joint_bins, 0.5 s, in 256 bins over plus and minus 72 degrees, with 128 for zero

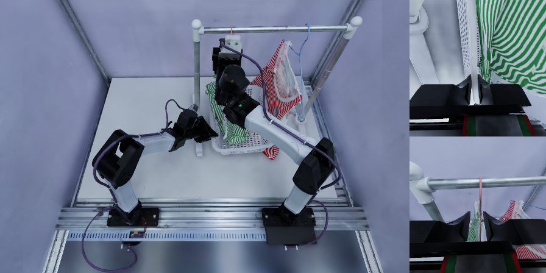R joints 44 98 92 23 48 -14, 440 -59 454, 98 -9 20, -9 -100 1, 34. L joints -36 102 53 13 12 -58, 336 -18 100, 53 -64 -56, 1 -66 75, 14. Camera -175 3 951, 51 2 -86, 0 -100 -2

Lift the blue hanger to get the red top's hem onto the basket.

134 113 117 126 135 125 116 128 128 128 128 128 128 0
